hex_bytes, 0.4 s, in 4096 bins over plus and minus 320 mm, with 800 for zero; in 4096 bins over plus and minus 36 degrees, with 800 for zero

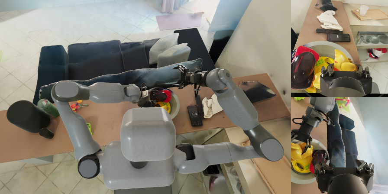R 166 826 566, -51 70 50, -5 -61 79, 89. L 111 1056 434, 67 74 -9, 3 -15 -99, 68. Camera 1190, 0 89 46, 100 0 0

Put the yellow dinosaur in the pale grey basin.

8008008008008008000007E97F981B800800800B37
